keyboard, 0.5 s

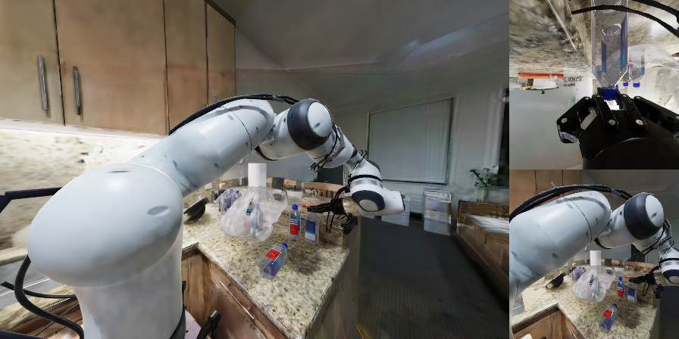R 294 250 733, -62 31 72, -76 -2 -65, 31. Camera 422, 0 6 100, 100 1 0

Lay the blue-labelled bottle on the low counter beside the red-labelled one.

> d1 s1 x1
